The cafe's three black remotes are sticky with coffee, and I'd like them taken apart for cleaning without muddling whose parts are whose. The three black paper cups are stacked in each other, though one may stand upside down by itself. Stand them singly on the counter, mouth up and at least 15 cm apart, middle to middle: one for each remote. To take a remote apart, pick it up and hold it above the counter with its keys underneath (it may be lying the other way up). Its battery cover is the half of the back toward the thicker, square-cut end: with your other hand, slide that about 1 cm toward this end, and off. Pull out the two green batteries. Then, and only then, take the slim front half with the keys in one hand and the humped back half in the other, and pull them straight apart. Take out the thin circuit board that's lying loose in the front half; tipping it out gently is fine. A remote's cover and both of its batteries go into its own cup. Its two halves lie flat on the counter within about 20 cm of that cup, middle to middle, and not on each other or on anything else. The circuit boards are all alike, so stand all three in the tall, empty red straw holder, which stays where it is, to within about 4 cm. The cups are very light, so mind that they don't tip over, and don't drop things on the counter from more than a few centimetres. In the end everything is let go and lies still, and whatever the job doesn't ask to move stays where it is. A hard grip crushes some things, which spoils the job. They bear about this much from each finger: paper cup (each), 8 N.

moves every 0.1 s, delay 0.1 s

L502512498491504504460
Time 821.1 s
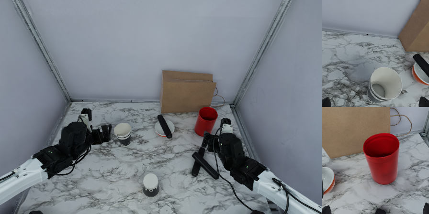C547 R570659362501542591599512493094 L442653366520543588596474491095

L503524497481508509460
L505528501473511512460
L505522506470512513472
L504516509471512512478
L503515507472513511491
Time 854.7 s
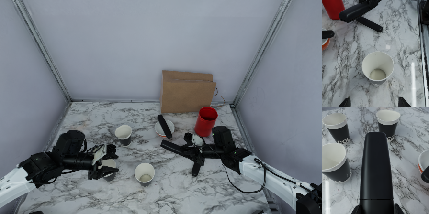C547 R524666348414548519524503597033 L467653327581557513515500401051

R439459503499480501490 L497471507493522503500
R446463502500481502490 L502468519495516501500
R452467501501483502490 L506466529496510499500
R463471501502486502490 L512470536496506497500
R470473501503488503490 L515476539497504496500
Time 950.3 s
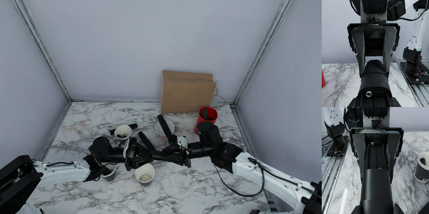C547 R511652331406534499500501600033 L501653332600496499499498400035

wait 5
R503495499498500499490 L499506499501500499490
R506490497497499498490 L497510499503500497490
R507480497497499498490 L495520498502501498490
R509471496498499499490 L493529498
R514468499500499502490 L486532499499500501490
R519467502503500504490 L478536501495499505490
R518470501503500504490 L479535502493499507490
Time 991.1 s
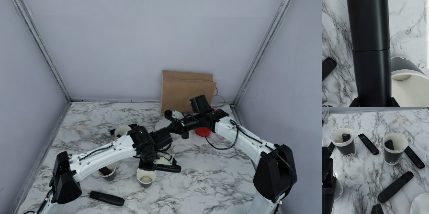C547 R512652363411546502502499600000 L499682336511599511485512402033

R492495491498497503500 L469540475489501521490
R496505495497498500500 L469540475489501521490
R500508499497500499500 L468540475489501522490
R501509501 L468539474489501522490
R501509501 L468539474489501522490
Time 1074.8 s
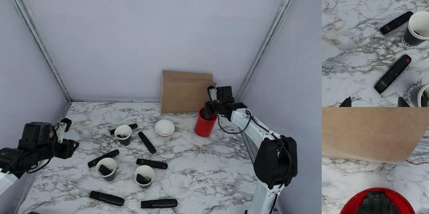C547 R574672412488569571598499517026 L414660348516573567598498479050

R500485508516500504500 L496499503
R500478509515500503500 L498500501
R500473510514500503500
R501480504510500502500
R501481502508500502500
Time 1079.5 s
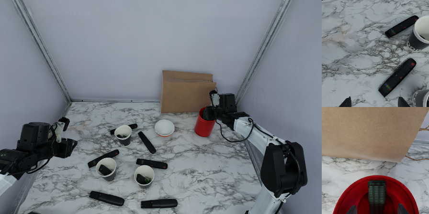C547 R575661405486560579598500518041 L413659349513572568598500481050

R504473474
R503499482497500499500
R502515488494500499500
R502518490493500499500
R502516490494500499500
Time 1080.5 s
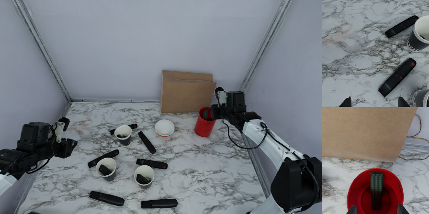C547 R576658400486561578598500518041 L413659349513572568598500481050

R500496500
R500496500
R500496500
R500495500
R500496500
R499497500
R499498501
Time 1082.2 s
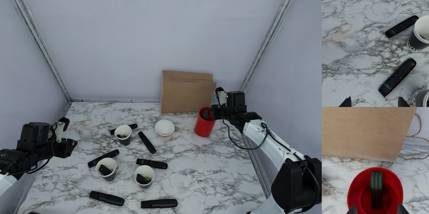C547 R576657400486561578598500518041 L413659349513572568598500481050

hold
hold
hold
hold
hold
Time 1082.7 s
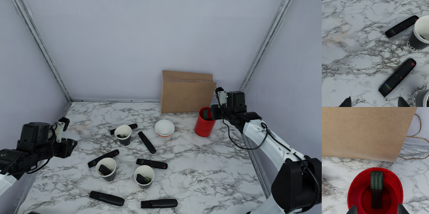C547 R576657400486561578598500518041 L413659349513572568598500481050

done
